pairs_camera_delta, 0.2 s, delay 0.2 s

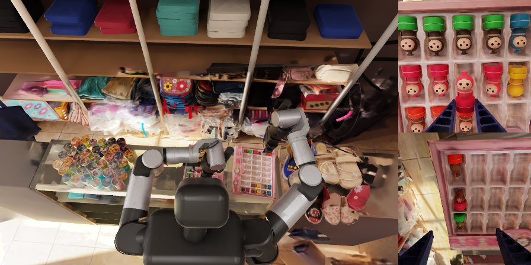R 336 71 1252, -6 48 88, -16 86 -48, 69. L 24 221 1249, -21 46 86, 14 -86 50, 21. Camera 1221, -1 -54 -84

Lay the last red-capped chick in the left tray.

R: rotation rx=-0.1 ry=+0.0 rz=+0.0 grip=+1 | L: position x=-1 y=+3 z=+10 rotation rx=+0.6 ry=-0.3 rz=+0.0 grip=-9
